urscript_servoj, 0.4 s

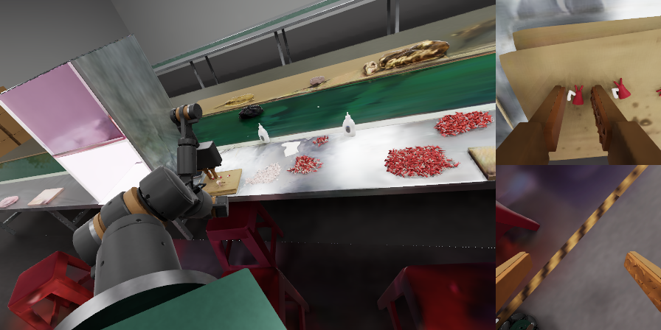R joints 116 -88 73 76 -8 -51 -157, 489 -420 -325, 48 0 -88, -4 -100 -2, 72. L joints -120 -48 38 -97 -24 133 -1, 270 845 26, 0 0 -100, 71 -71 0, 18. Base. Head 63 49. Camera 207 42 545, 21 80 -56, 82 -46 -34
servoj([2.0220, -1.5421, 1.2741, 1.3275, -0.1350, -0.8971, -2.7369]) # right
rq_move(0) # right
servoj([-2.1029, -0.8370, 0.6569, -1.6866, -0.4270, 2.3258, -0.0120]) # left
rq_move(192) # left
set_base([0.000, 0.000, 0.0000])
set_head([1.0952, 0.8570])

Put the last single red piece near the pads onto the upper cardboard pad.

servoj([-2.1357, -0.7884, 0.6424, -1.7032, -0.4398, 2.4148, -0.0118]) # left
rq_move(52) # left
set_base([0.000, 0.000, 0.0001])
set_head([1.0958, 0.8584])
